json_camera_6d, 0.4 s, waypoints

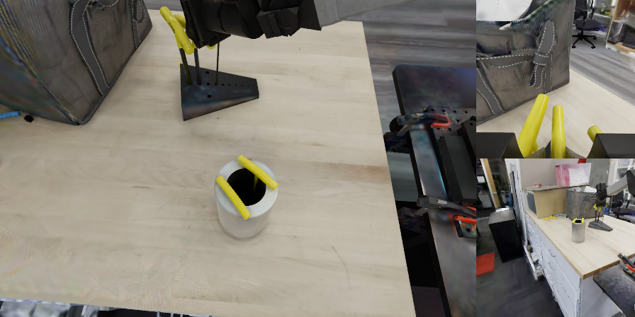R -84 -249 563, -62 -42 66, 74 -57 34, 24. Camera 574, 1 -46 -89
{"arm": {"position": [-0.084, -0.249, 0.563], "rotation": [-0.239, -0.706, -0.667, 0.745, -0.574, 0.341], "gripper": 0.024}}

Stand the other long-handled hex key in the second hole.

{"arm": {"position": [-0.075, -0.253, 0.530], "rotation": [-0.234, -0.703, -0.672, 0.740, -0.577, 0.345], "gripper": 0.024}}
